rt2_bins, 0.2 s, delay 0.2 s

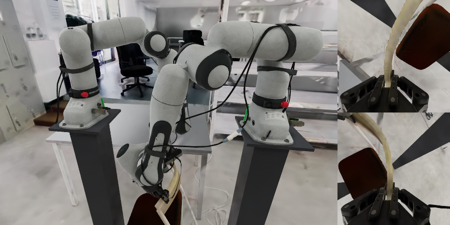R -145 8 732, 15 -46 -88, -47 -81 34, 18. L 123 11 731, 31 -20 -93, -53 78 -34, 18. Camera -756 -96 1476, 90 13 -42, 14 -99 0

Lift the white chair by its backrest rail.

0 128 128 128 127 128 129 254 128 128 128 126 128 128 254
